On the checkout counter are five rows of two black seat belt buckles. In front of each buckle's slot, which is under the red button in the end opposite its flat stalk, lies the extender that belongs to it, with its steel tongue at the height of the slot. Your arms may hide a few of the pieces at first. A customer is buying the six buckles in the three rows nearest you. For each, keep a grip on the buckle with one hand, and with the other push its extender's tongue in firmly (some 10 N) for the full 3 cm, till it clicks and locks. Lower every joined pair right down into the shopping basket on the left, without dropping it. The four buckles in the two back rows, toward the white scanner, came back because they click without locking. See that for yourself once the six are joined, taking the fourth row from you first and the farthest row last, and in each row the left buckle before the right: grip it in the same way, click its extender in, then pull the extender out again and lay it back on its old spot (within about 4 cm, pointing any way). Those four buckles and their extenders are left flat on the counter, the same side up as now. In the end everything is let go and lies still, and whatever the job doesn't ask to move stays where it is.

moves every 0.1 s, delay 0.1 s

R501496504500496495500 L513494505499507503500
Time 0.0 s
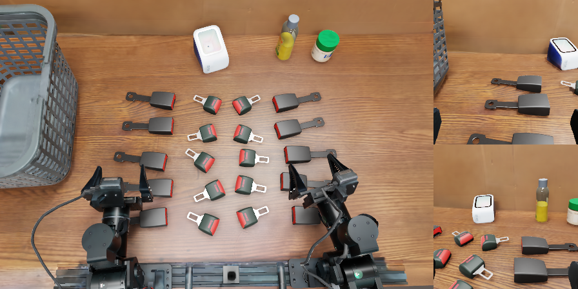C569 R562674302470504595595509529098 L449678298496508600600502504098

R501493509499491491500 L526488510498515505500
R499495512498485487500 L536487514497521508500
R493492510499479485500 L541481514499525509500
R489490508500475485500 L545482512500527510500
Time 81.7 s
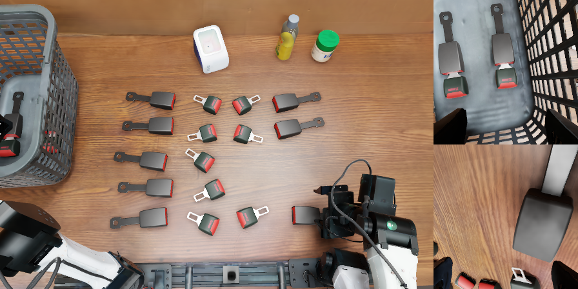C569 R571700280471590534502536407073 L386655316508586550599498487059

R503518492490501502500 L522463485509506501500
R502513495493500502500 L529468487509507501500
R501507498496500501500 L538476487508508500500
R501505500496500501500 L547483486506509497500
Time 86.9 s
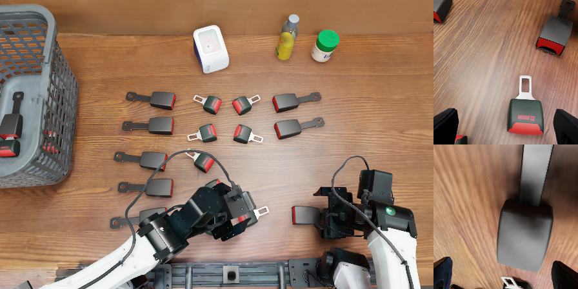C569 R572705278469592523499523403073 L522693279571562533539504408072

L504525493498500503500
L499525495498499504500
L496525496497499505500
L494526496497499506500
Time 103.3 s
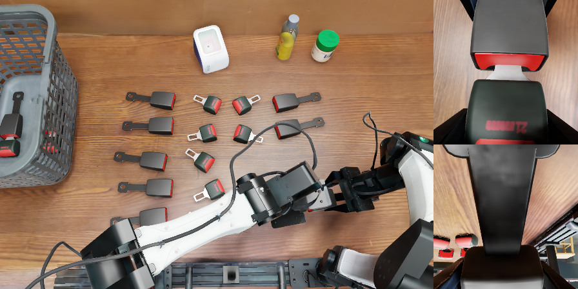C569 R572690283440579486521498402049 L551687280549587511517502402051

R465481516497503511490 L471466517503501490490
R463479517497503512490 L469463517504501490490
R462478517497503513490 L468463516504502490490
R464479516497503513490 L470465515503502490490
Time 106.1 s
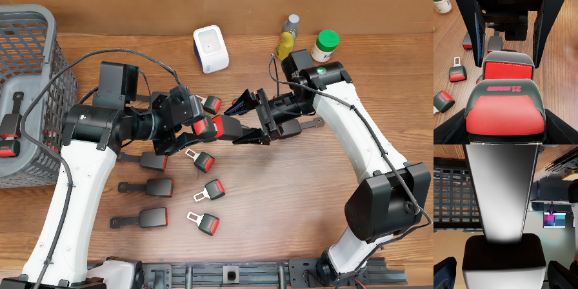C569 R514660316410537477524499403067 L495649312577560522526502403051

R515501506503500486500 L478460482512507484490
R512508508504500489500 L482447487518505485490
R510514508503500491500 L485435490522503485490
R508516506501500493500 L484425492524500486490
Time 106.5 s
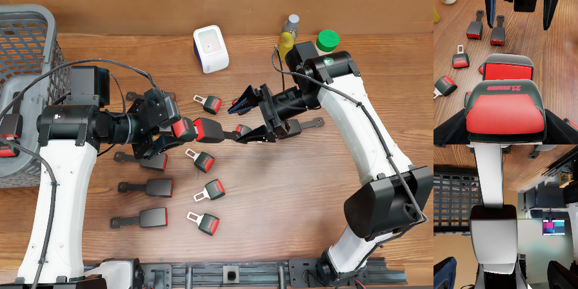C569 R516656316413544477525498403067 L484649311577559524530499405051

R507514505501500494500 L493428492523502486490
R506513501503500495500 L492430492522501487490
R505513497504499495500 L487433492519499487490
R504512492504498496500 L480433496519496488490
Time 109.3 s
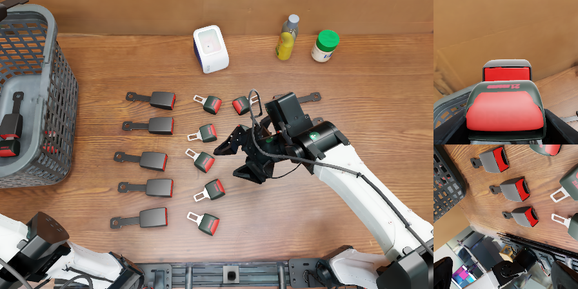C569 R511673300424565494560567456073 L400599328515533593593527475051

R500516489518493496500 L484496500503494500490
R500518486521491495500 L486498499503493501490
R501518486521491495500 L492506499501494499490
R502518489521492495500 L498504498501495499490
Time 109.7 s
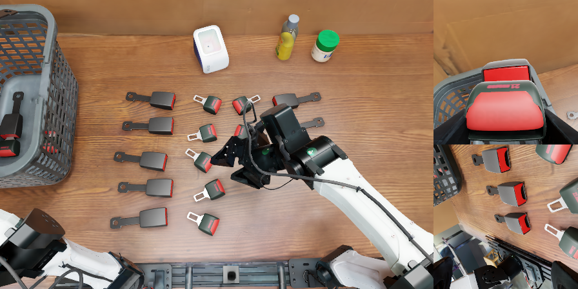C569 R510675297425566499564573474073 L389610333507539592596521484051

R503517491519493495500 L506495497502496501490
R503517491517494495500 L508487497504498502490
R503515492516495496500 L507485499506499503490
R503515493515495496500 L506486502506500502490
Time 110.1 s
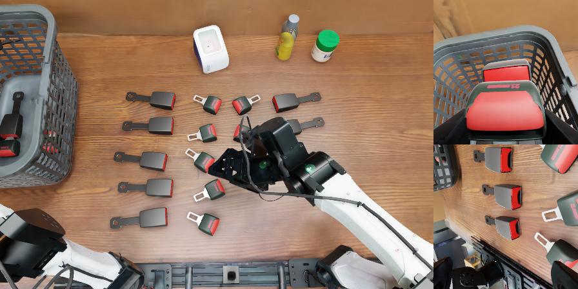C569 R509678294425566504566575493073 L381626336500549587599514492051

R504512495512497496500 L510479499507501502490
R503512494512497496500 L507481501506501502490
R502513494513497496500 L503487505506500501490
R502514492514496496500 L499496508504499500490
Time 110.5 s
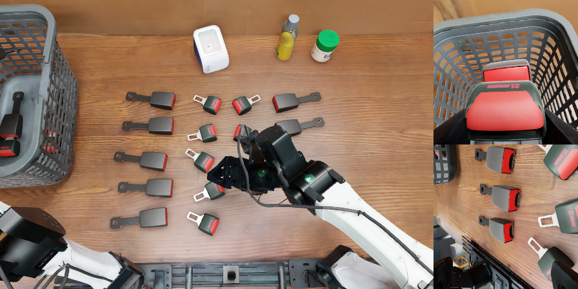C569 R508680292426566508567574505073 L378633337497553585599511496051

R504513495511497496500 L501493506505501500490
R503511495512497497500 L498499507503500499490
R501510494513496498500 L496501508503499499490
R501510492513495498500 L495502509503499499490
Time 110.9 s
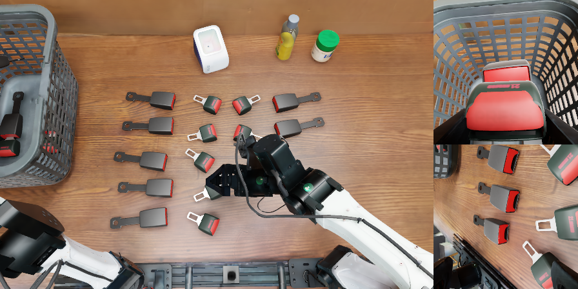C569 R507681291426566511567573516073 L375642338495557582600508501051

R502510494511496497500 L497499508503499499490
R502509495510497497500 L500495507504500499490
R502509496509498498500 L502488507506501500490
R503508496508499498500 L504483507507502500490
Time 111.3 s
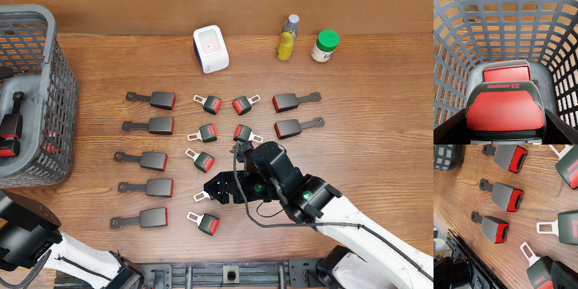C569 R506682289425565513566571526073 L372652340493563577600505506051

R503509497507499498500 L505480506507503500490
R503508497506500498500 L505479506507504500490
R503508497505500498500 L505479507507504501490
R504508497505500498500 L505477506508504501490
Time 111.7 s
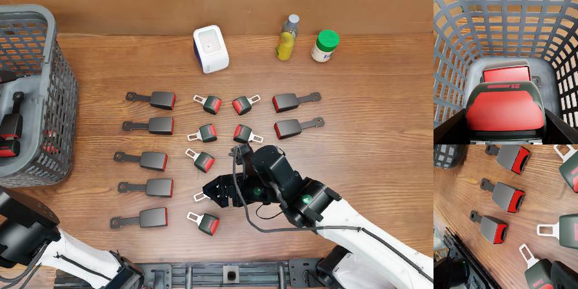C569 R506682288425564514565570531073 L371656340493565575600503507051

R503507498506500498500 L506475506508503501490
R503507497506500498500 L506475506508503501490
R504507498505500498500 L507474506508504501490
R504508499504501498500 L507473506508504501490
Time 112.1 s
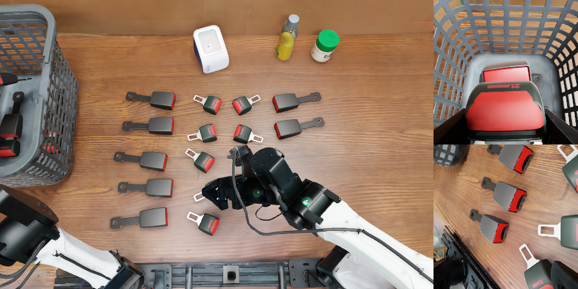C569 R505682287424564514564569534073 L370658340493567574600502508051

R504507499503501498500 L507472506509504502490
R505508499503501498500 L508469506509504502490
R504506499 L509468506509505502490
R502503500 L508467506510505502490
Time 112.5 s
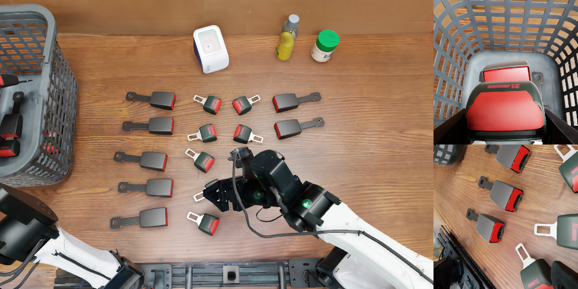C569 R506684287425564516565567535073 L370660340493567574600501509051

L508468506510505502490
L507469505509504502490
L506472503507503503490
L504475501506502503490
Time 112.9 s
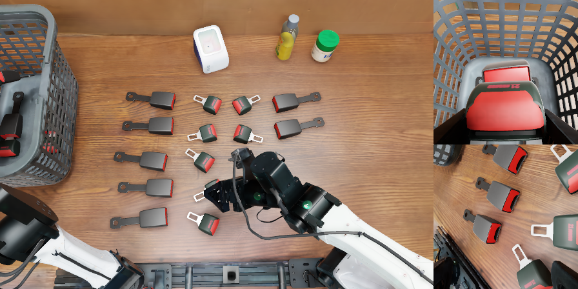C569 R506684287426565517566566536073 L371658342495564576600500506051

L503479499504501503490
L502483498503500503490
L501488498
L500495499
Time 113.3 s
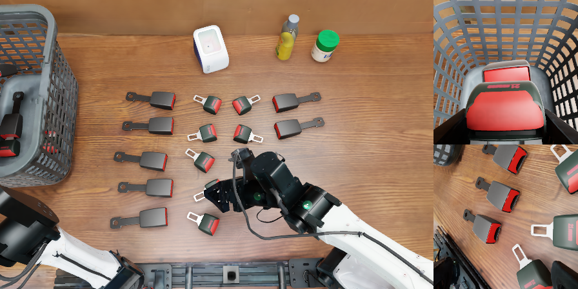C569 R506684287426565517566566536073 L372653342495561579600502505051

hold
L498504500
L498505500
L498504500
L497520498495499498490
L495534497492498498490
L494548495489498497490
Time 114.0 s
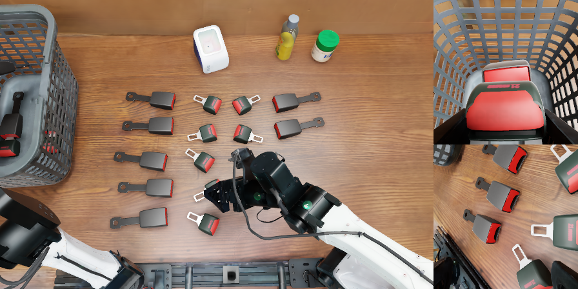C569 R506684287426565517566566536073 L372651342494560580600503505051

L495562492486498495490
L496573490484498494490
L496567491486498495490
L497565491487499495490
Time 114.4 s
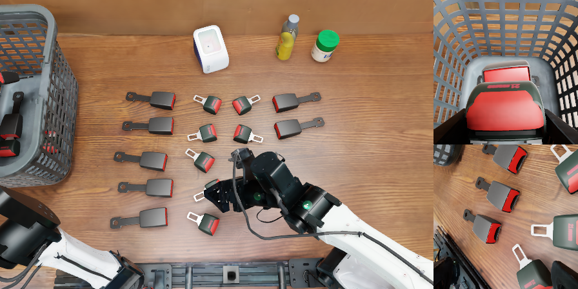C569 R506684287426565517566566536073 L371659340493566575600502507051

L498564491487499495490
L500562491487500494490
L500561490487500494490
L498561479483499493490
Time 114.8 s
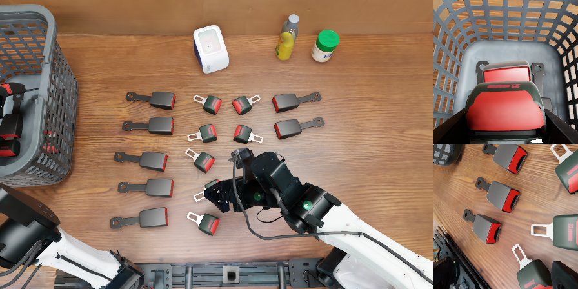C569 R506684287426565517566566536073 L371667338493570571600501509051

L497563467479498493490
L497557470481499493490
L495555468479499495490
L495558463475500496490
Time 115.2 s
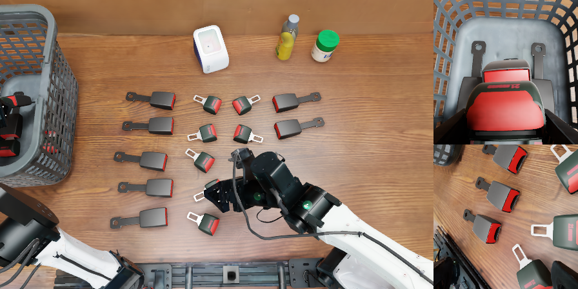C569 R506684287426565517566566536073 L372672334495576564600499509051

L495566459469500496490
L493565464472499496490
L494573460469498496490
L494570465472498496490
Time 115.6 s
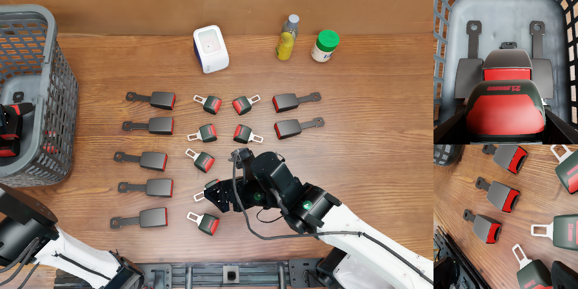C569 R506684287426565517566566536073 L373674329497583556600500506051

L493566469475498495490
L497573468472499495490
L497570471474499495490
L498568473475499495490
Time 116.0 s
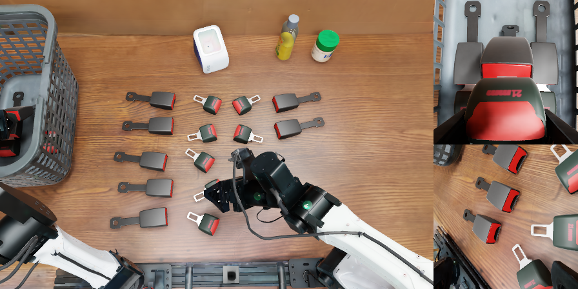C569 R506684287426565517566566536073 L373677326496587549600501506051

L500577469470499494490
L499575470472499494490
L499571473474499495490
L500578471471500495490
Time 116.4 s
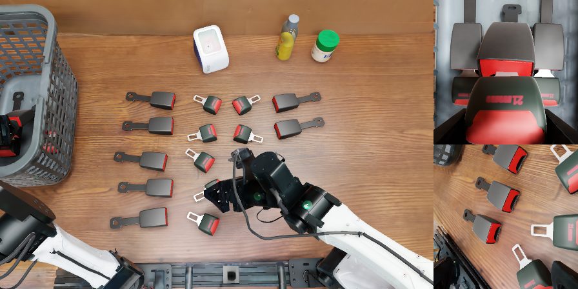C569 R506684287426565517566566536073 L373681323497591542600501506051

L501576473473500494490
L501572476475500494490
L502579474472500494490
L503574477474500494490
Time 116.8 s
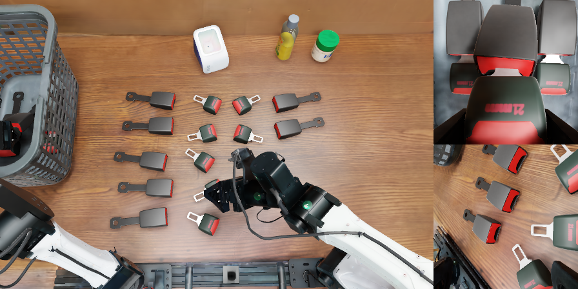C569 R506684287426565517566566536073 L372685320496594533600502506051

L506578475473499494490
L507569478476500494490
L510570476476499493490
L511571474476499492490
